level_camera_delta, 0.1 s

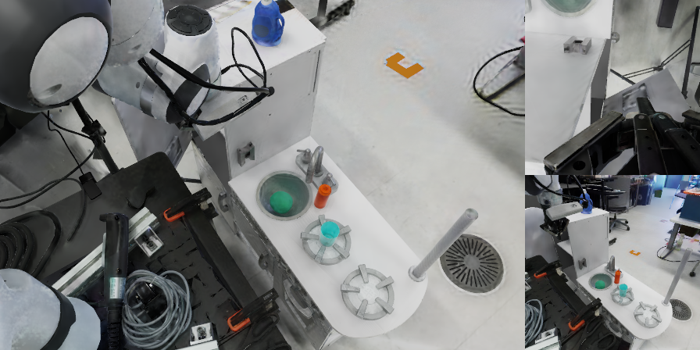R -133 779 604, -7 98 17, -77 6 -63, 0. Camera 1113, 0 86 52, 100 0 0

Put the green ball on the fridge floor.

R535524502499508494501
